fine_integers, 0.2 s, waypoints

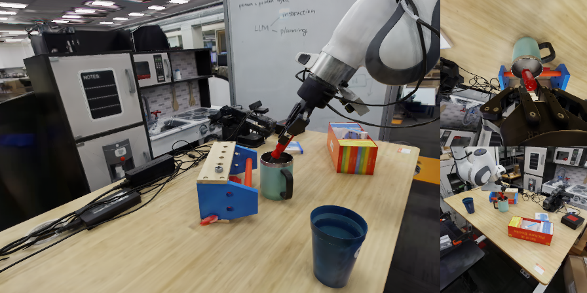R 571 11 168, 47 18 -86, -43 90 -5, 24. Camera 310 562 386, 61 -70 -36, -77 -64 -6
57123,1050,16838,-5929,25445,969,2419

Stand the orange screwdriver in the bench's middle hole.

56859,844,21682,-6290,26989,691,3
